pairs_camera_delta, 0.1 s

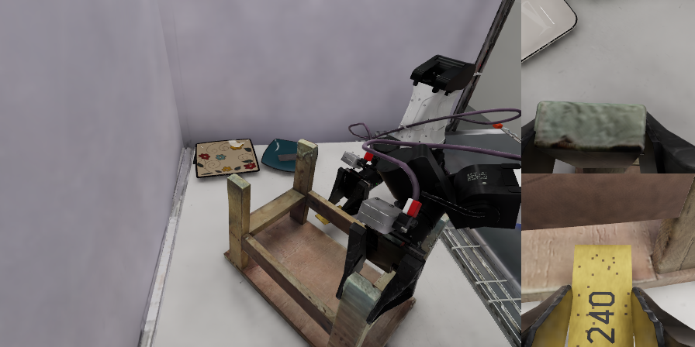R 190 98 804, -82 46 -33, -55 -52 65, 37. L 138 184 438, -69 65 -32, -68 -43 59, 48. Camera 644, 0 -79 -61

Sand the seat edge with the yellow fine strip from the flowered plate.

R: position x=-26 y=+14 z=+3 rotation rx=+2.5 ry=+4.8 rz=-3.0 grip=-37 | L: position x=+0 y=+0 z=+0 rotation rx=+0.0 ry=+0.1 rz=+0.0 grip=-43
